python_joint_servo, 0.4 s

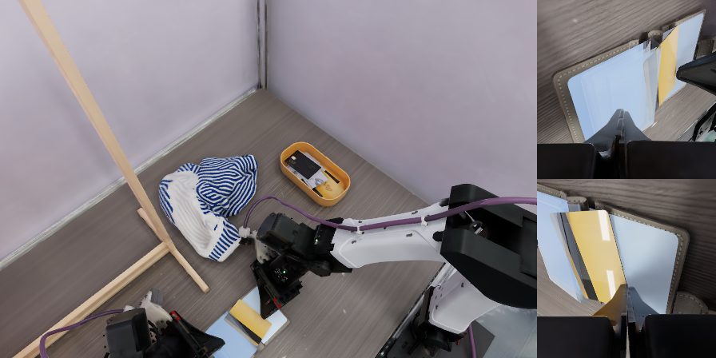R joints 21 95 43 -9 -27 34, 262 -101 17, 23 58 -78, -4 -80 -60, 0. L joints -31 110 63 -14 32 -37, 286 7 31, 7 -67 -74, -7 -74 66, 0. Camera 148 6 759, 38 -39 -84, -71 -70 0
right.servo_j([0.362, 1.663, 0.744, -0.163, -0.471, 0.602])
right.gripper.move(0.000)
left.servo_j([-0.534, 1.926, 1.106, -0.247, 0.566, -0.642])
left.gripper.move(0.000)

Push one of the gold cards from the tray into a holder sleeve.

right.servo_j([0.380, 1.686, 0.752, -0.120, -0.480, 0.639])
left.servo_j([-0.535, 1.927, 1.102, -0.269, 0.538, -0.639])
